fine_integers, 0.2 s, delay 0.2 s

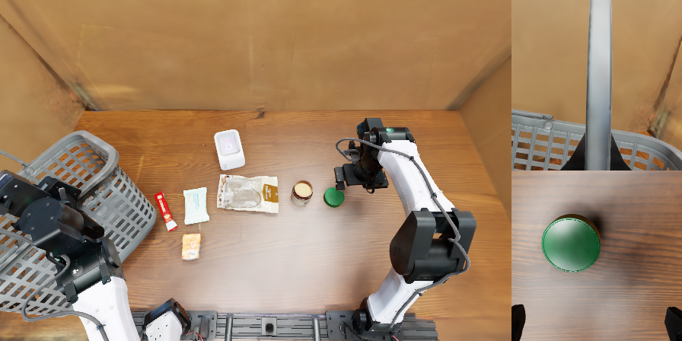R 368 -253 120, -1 0 -100, 2 -100 0, 92. L 247 492 394, 54 84 0, 83 -54 15, 5. Camera 31 38 858, 47 1 -88, 0 -100 -1
36761,-25284,12008,-31379,-351,131,9201,24739,49163,39386,-15822,-10158,-17210,503

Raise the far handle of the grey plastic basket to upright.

36772,-25281,12011,-31378,-355,119,9178,26927,48151,39353,-14073,-9889,-17653,0
